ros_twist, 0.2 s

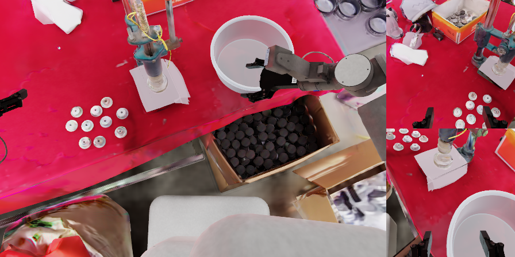R 459 -70 119, 22 74 -63, 97 -17 15, 70. L 357 436 291, 74 -33 -58, -39 -92 2, 70. Camera 107 64 879, 28 1 -96, 2 -100 0

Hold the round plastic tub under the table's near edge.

right_twist: {linear: {x: 0.002, y: 0.010, z: -0.016}, angular: {x: 0.00, y: 0.01, z: 0.13}}
right_gripper: {position: 0.070}
left_twist: {linear: {x: 0.000, y: 0.000, z: 0.000}, angular: {x: 0.00, y: 0.00, z: 0.00}}
left_gripper: {position: 0.070}
